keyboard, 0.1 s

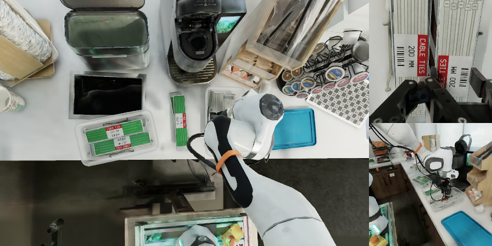R 275 840 72, -7 100 0, -100 -7 0, 48. Camera 891, 16 98 6, 99 -16 0

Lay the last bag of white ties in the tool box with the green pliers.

> f1 x40
